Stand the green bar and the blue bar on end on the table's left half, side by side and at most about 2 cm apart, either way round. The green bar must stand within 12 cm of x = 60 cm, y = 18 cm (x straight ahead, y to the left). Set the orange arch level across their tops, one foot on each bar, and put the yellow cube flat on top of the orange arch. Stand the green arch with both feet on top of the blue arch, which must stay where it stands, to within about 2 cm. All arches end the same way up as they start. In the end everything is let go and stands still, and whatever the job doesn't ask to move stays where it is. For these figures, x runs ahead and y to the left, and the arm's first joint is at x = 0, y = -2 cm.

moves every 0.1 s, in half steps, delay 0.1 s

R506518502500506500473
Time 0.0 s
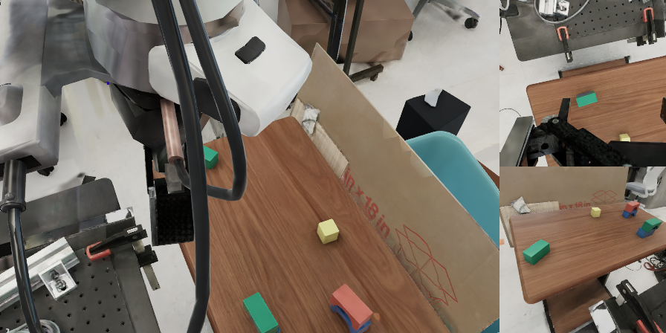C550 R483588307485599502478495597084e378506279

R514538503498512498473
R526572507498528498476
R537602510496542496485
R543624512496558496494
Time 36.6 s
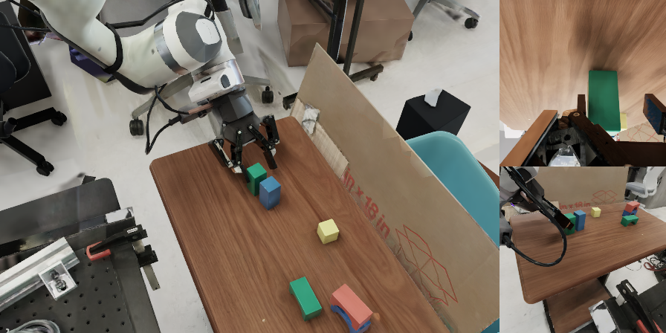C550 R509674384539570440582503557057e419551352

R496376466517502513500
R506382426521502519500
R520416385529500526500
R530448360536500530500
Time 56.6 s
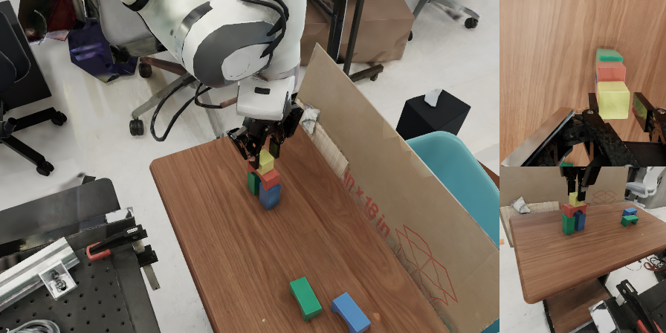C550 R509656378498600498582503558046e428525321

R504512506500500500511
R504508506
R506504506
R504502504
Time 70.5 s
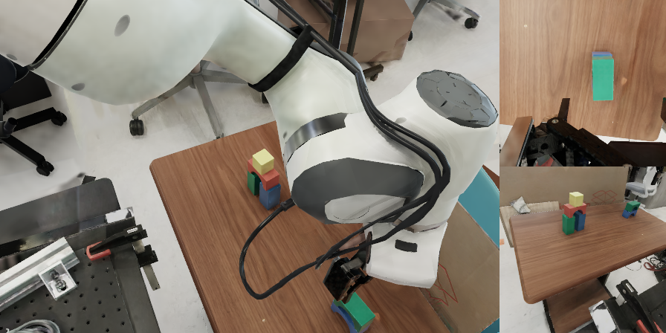C550 R544651317498600499585502553084e441528303

R504502500
R504502500
R504502500
R504502500
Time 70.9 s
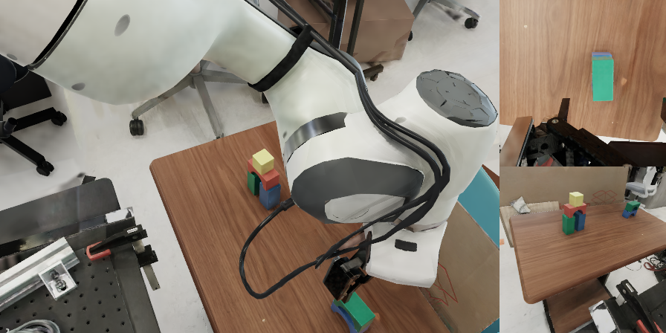C550 R544651317498600499585502553084e441528303

R504502500
R504502500
R504502500
R504502500
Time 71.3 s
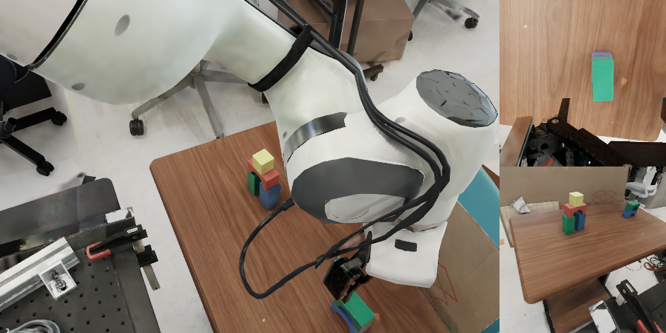C550 R544651317498600499585502553084e441528303

R504502500
R504502500
R504502500
R504502500
done
